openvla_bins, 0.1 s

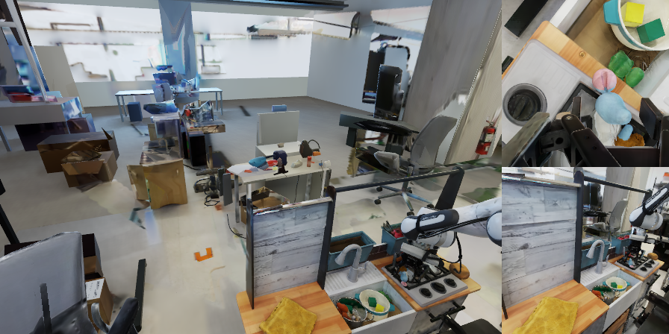R 707 508 1107, -21 95 23, -80 -30 52, 61. Camera 972, 0 -91 -41

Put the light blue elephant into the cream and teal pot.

128 128 128 128 128 128 171
